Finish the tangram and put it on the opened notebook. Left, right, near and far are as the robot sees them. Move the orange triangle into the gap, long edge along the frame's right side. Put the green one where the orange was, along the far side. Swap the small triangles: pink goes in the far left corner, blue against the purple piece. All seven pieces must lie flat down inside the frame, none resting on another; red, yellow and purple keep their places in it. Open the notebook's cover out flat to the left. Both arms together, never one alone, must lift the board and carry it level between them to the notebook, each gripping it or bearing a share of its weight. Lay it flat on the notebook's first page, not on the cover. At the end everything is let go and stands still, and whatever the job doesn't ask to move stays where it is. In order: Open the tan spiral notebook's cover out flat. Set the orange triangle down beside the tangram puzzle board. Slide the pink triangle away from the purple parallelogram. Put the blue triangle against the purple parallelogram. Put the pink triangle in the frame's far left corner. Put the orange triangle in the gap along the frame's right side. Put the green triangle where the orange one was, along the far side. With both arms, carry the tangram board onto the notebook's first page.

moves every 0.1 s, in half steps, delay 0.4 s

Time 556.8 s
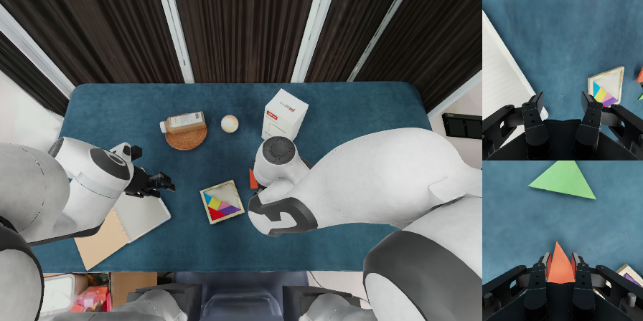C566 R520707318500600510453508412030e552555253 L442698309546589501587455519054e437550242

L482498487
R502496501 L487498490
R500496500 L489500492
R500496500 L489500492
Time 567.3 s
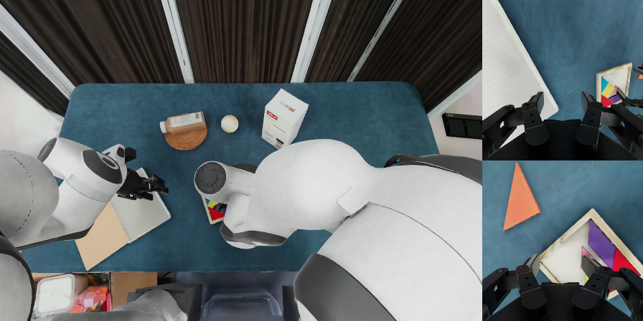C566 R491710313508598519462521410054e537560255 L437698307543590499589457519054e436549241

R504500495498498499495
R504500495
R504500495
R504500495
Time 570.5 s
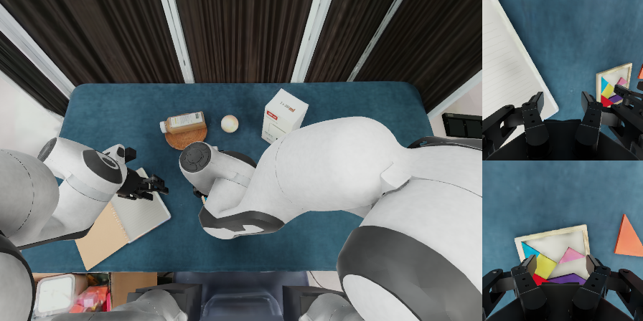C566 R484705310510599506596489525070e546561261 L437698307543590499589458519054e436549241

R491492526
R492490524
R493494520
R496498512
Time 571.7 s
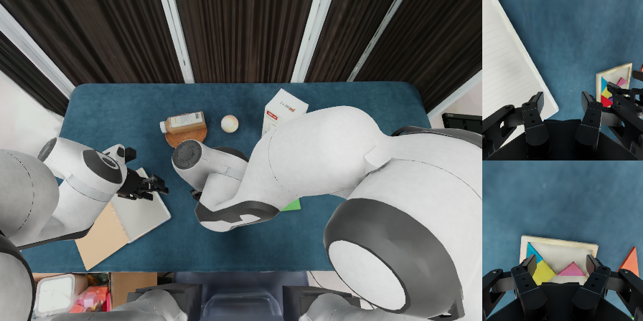C566 R482709313512599505586487549070e545565266 L437698307543590499589458519054e436549241

R496506502503502500500
R496508502
R497510500
R498512499
R498512499
R498510499
R498508499
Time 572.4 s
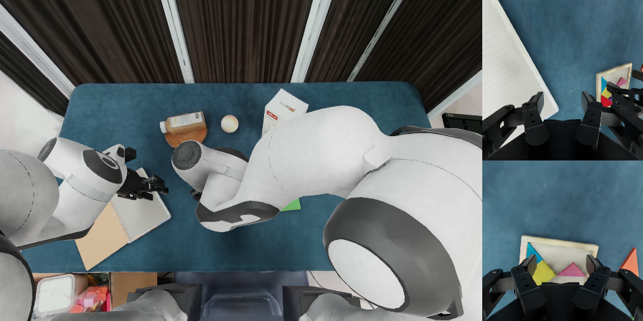C566 R481709313512599506586487550070e545565267 L437698307543590499589458519054e436549241

R500506500
R499504502
R499504502
R499504502
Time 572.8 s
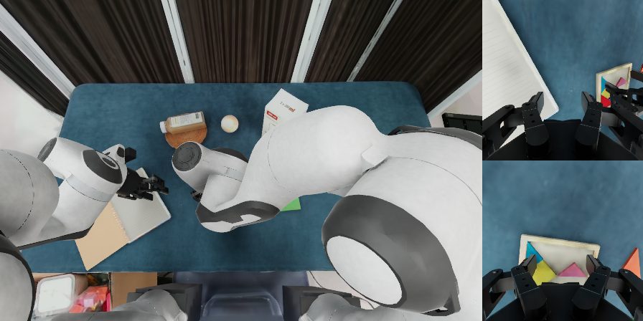C566 R482710313512599506585486550070e545565267 L437698307543590499589458519054e436549241

R499504502
R497504500
R496504499
R497502498
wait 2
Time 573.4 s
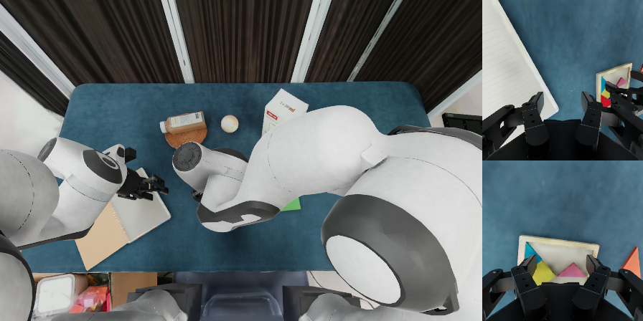C566 R482710313513599506586486549070e545566267 L437698307543590499589458519054e436549241

hold
R500500497500500500478
R501500498500500500478
R501500498500500500480
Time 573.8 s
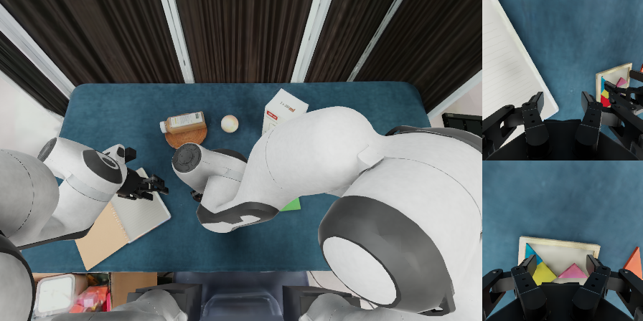C566 R482710313512599507587486548070e544566267 L437698307543590499589458519054e436549241

R508502499498500499495
R510502500
R510502500
R510502500
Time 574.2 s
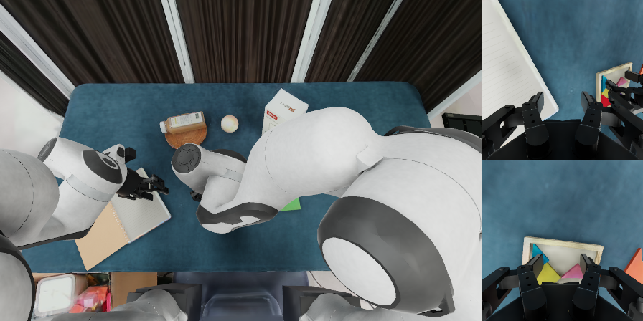C566 R480710313511599507587487548051e544566267 L437698307543590499589458519054e436549241

R510502500
R510502500
R508502499
R507500498
R504500495
R501500496
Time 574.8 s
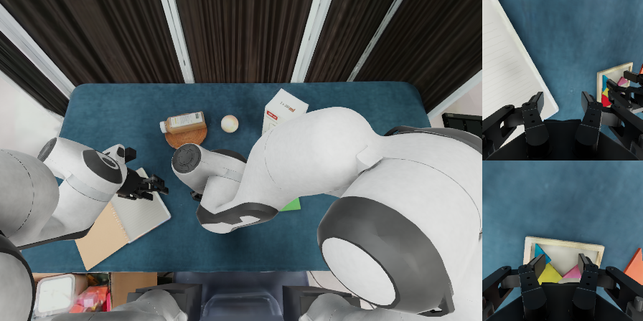C566 R481710313511599507587487548048e544566267 L437698307543590499589458519054e436549241

R499500494
R498500496
R498500496
R498500496
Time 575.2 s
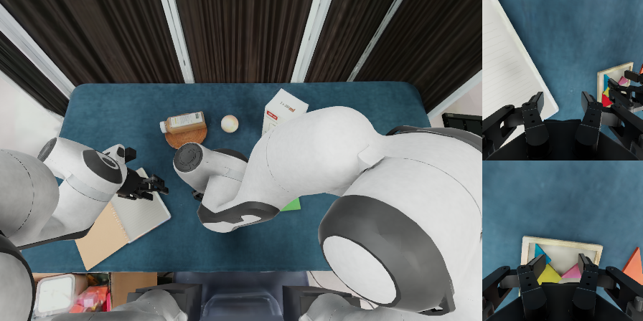C566 R482711313512599507587487547048e544566267 L437698307543590499589458519054e436549241

R498498496
R498498496
R498498496
R497498498
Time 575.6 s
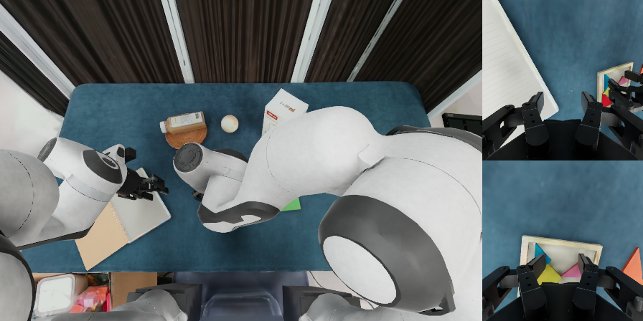C566 R482711313512599507587486548048e544566267 L437698307543590499589458519054e436549241

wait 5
R497498500500500500493
R497498500500500500493
R497498500500500500493
hold
R502500504
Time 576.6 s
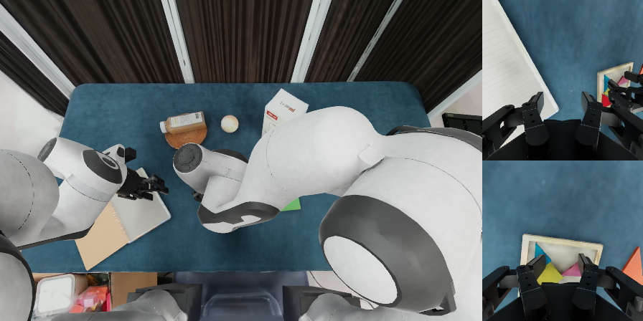C566 R482711313512599506586486548048e544566267 L437698307543590499589458519054e436549241

R502500504
R502500504
R502500504
R502500504
R502500504
R502500504
R502500504
R502500504
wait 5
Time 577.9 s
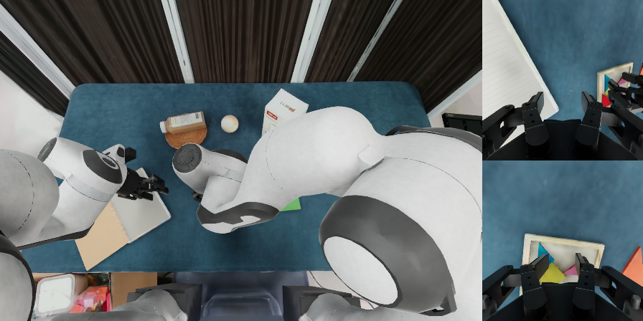C566 R481711313512599506586487549040e544566267 L437698307543590499589457519054e436549241

R498476499
R501452498
R490454497498510506493
R481462496498516513493
R480474493498516513493
R483490492498514513500
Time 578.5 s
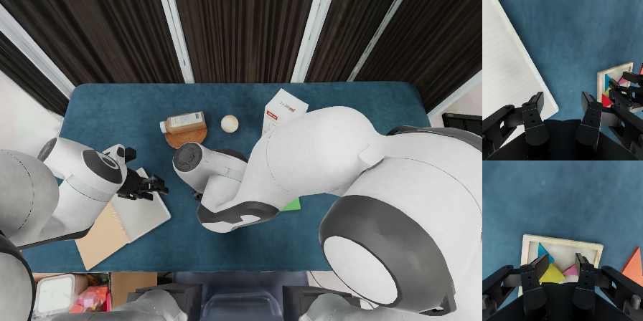C566 R482710313512599506586487548040e545565267 L437698307543590499589457519054e436549241

R483500492498512513500
R479506492498512516500
R478510489497514518500
R475516487495514516500
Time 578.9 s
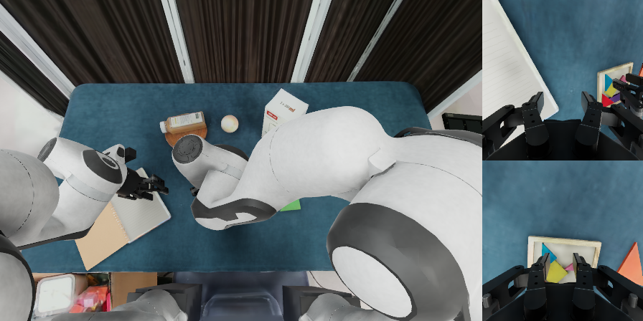C566 R480706313510600503590490543033e546564265 L437698307543590499589457519054e436549241

R480514487496512515500
R480510487497510510500
R481506488498508509500
R483502490498508509500
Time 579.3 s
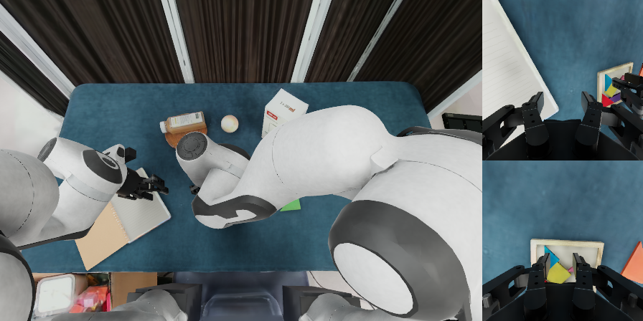C566 R479707314505600501592495539033e546564266 L437698307543590499589457519054e436549241

R482500491501506508500
R482500491501506508500
R487502490501504506500
R493502492
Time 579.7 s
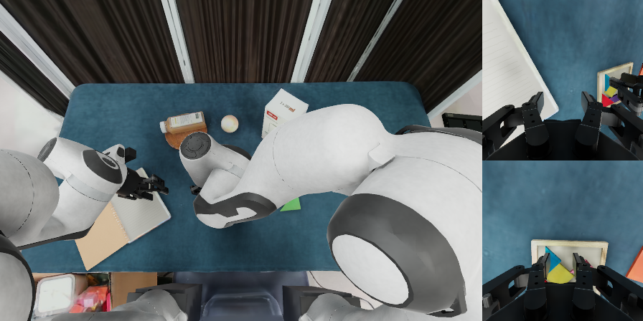C566 R479708313504600500593497537033e546565267 L437698307543590499589457519054e436549241

R500502497
hold
hold
hold
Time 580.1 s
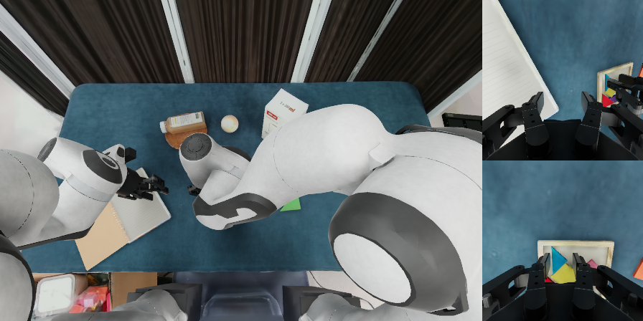C566 R477708312500600500594500535033e547565267 L437698307543590499589457519054e436549241

hold
hold
R499502502
R498504503
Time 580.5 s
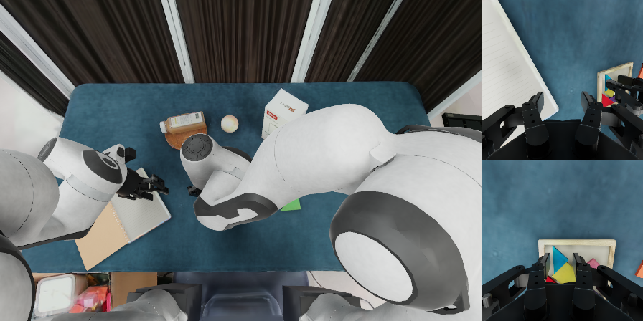C566 R477708312500600499594500534033e547565268 L437698307543590499589457519054e436549241

R498506503
R498508503
R498508503
R496506505
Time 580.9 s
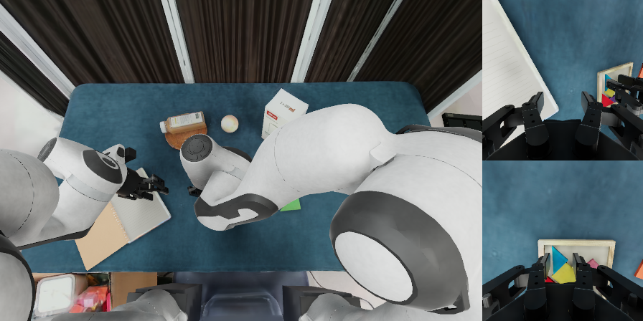C566 R477708312500600500594500535033e547565268 L437698307543590499589457519054e436549241

R498504506
R498504506
R500502507
R498502509
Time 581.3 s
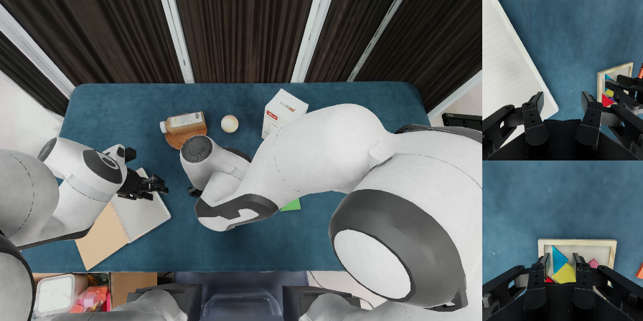C566 R477709312500600500594500535033e547565268 L437698307543590499589457519054e436549241

R500504507
R498504506
R496504505
R495504504
R494504501
R497504500
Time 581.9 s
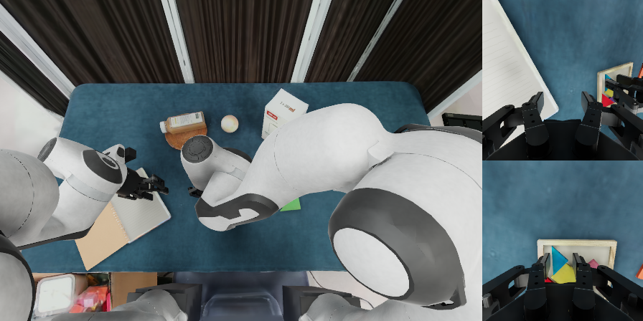C566 R477709312500600500594500535033e547566268 L437698307543590499589457519054e436549241

R500504500
R500504500
R503504500
R501504498
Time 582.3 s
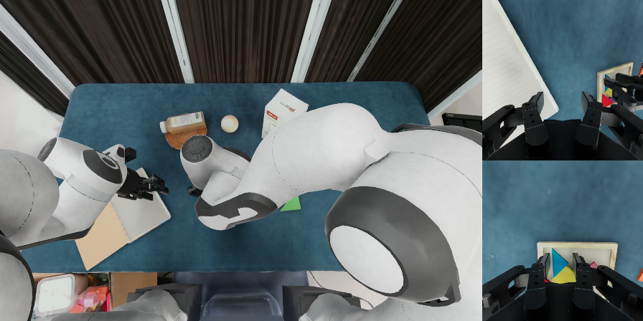C566 R476710312500600500594500535033e546566269 L437698307543590499589457519054e436549241

hold
hold
hold
hold
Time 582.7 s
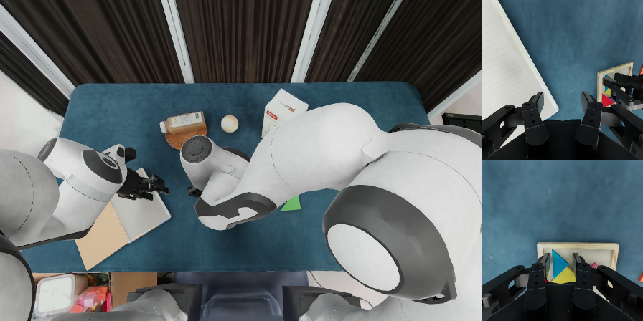C566 R476711312500600500594500535033e546567269 L437698307543590499589458519054e436549241

hold
R502498501500498500480
R503498500500498500480
R503498500500498500481
R503500500500498500490
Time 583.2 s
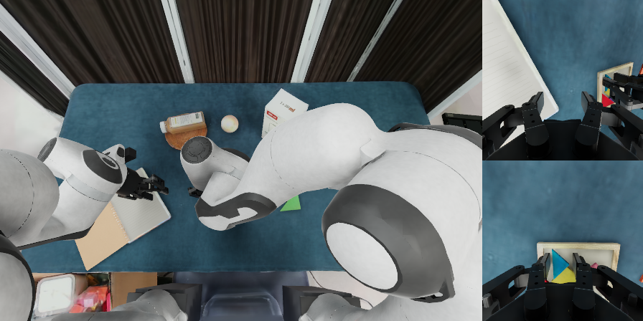C566 R476711312500600500594500535033e546567270 L437698307543590499589458519054e436549241

R503500500500498500490
R503500500500500500490
hold
hold
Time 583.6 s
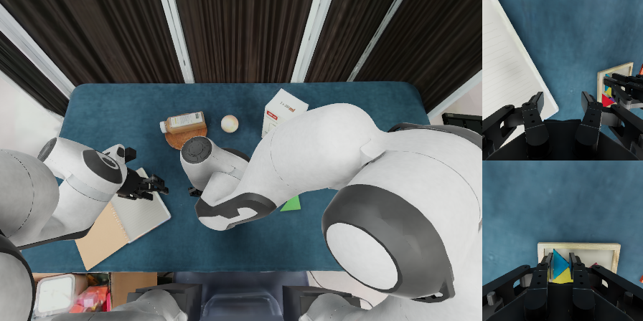C566 R476711312500600500594500535022e546567269 L437698307543590499589458519054e436549241

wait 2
R501474498
R501450498
R504442495500482500490
R509438492501466498490
R519448484501454496490
R525460476502450494490
R529472471502448494490
R531478471502448494490
R530480473505446494490
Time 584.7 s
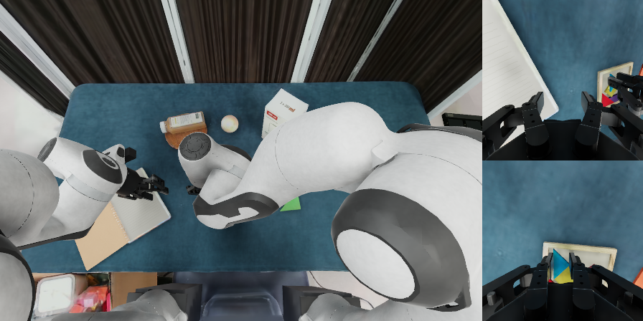C566 R475706314498600502590501544022e548565268 L437698307543590499589458519054e436549241

R529482477506444495490
R528482479506444495490
R527484480508444496490
R527484480508444496490
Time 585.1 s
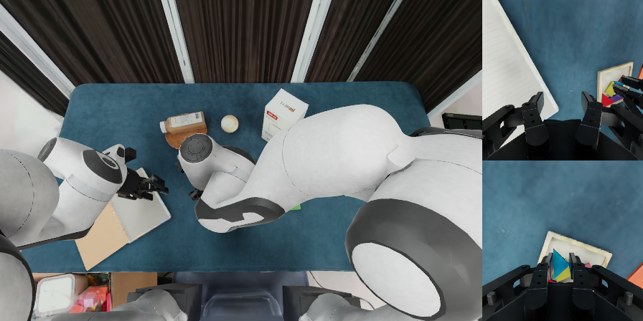C566 R477704311499600502575499566022e550563265 L437698307543590499589458519054e436549241

R527484480508444496490
R527484480508444496490
R527484480508444496490
R527486480508444496490
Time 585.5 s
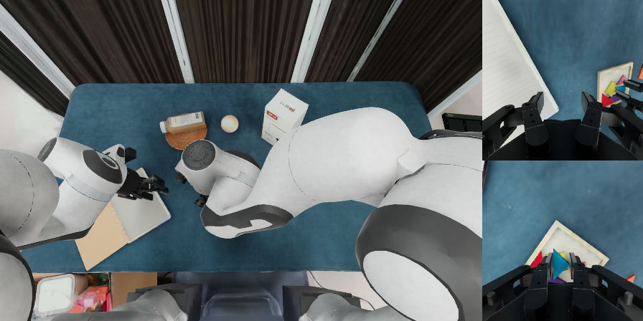C566 R479703309500600504554497584022e551561264 L437698307543590499589458519054e436549241

R529488481508444496490
R529490481510444497490
R529490481510444497490
R529494481508444496490
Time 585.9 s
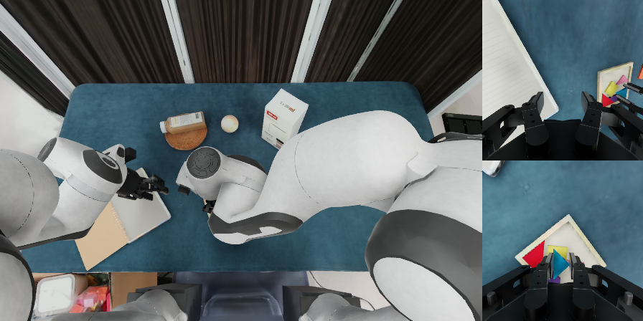C566 R481703306499600507528494596022e553560262 L437698307543590499589458519054e436549241

R528496483509444494490
R524504485509452494490
R521508488508462496490
R519512492507470498490
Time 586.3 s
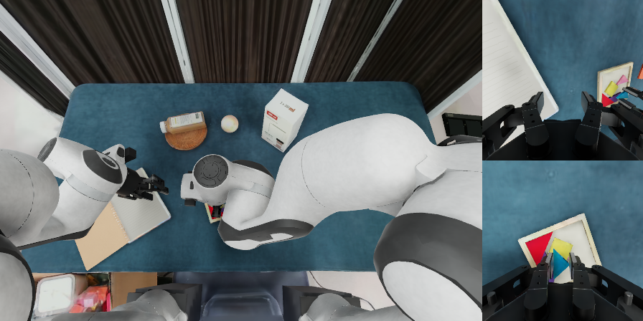C566 R483704304497600509500491600022e554559261 L437698307543590499589458519054e436549241

R516514495504474498490
R512514497504478498490
R505516496501484498490
R501518496500490500490
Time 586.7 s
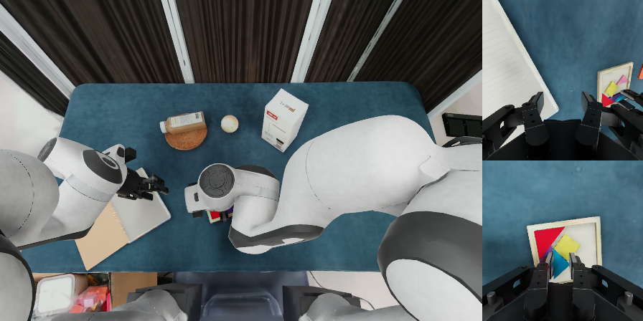C566 R485705302496599512477488597022e555559261 L437698307543590499589458519054e436549241

R499518494
R498516496
R497514498
R496510499
